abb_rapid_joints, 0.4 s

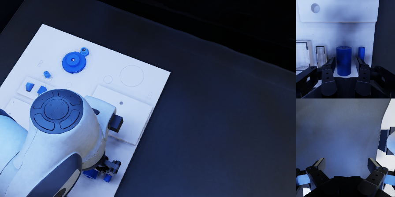R joints 0 -41 0 -154 0 111 44, 322 -254 298, -3 0 -100, -100 0 3, 85. L joints -10 -1 -8 -170 -2 168 -57, 307 152 43, 0 -1 -100, -7 -100 1, 42. Camera 196 -13 787, 37 13 -92, 33 -94 0
T_ROB_R: MoveAbsJ [-0.1,-40.6,-0.4,-153.8,-0.2,111.4,44.4], vmax, fine, tool0;
T_ROB_R: g_MoveTo 84.9;
T_ROB_L: MoveAbsJ [-9.5,-1.5,-8.4,-169.5,-2.0,168.1,-56.9], vmax, fine, tool0;
T_ROB_L: g_MoveTo 41.8;

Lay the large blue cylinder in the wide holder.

T_ROB_L: MoveAbsJ [-8.7,-1.4,-8.5,-169.5,-0.8,168.2,-57.1], vmax, fine, tool0;
T_ROB_L: g_MoveTo 42.2;
